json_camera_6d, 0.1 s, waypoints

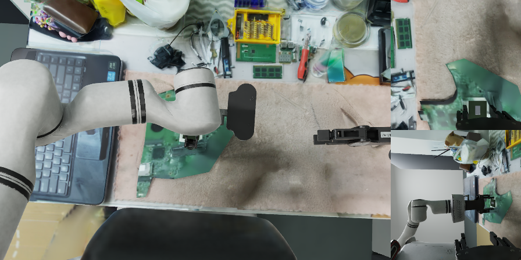R 224 13 660, -98 3 19, 19 14 97, 53. L -7 1 842, -3 14 99, -11 98 -14, 47. Camera 856, 2 -15 -99
{"right": {"position": [0.224, 0.013, 0.660], "rotation": [-0.001, -0.989, 0.146, 0.195, 0.143, 0.970], "gripper": 0.053}, "left": {"position": [-0.007, 0.001, 0.842], "rotation": [0.994, 0.110, 0.012, -0.107, 0.984, -0.144], "gripper": 0.047}}

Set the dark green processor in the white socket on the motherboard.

{"right": {"position": [0.224, 0.013, 0.660], "rotation": [0.000, -0.989, 0.146, 0.195, 0.143, 0.970], "gripper": 0.054}, "left": {"position": [-0.007, -0.002, 0.823], "rotation": [0.994, 0.108, 0.004, -0.106, 0.984, -0.144], "gripper": 0.046}}
